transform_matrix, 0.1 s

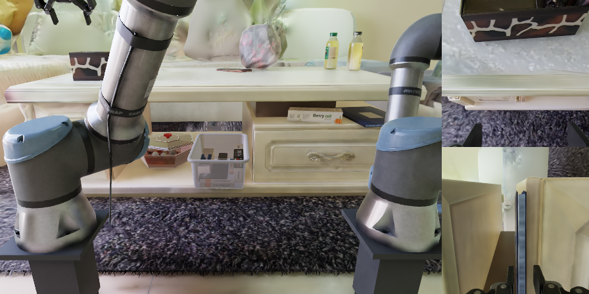R 443 -547 2, 99 10 0, 0 0 -100, 24. L 368 418 321, 48 3 -88, 1 -100 -3, 88. Camera -554 2 277, 94 1 -33, 1 -100 -1
right matrix: 0.101 -0.002 0.995 0.443 -0.995 0.000 0.101 -0.547 0.000 -1.000 -0.002 0.002; gripper: 0.024
left matrix: 0.878 0.014 0.479 0.368 -0.002 -0.999 0.033 0.418 0.479 -0.030 -0.877 0.321; gripper: 0.088

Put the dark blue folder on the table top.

right matrix: 0.103 -0.002 0.995 0.448 -0.995 0.000 0.103 -0.546 0.000 -1.000 -0.002 0.004; gripper: 0.023
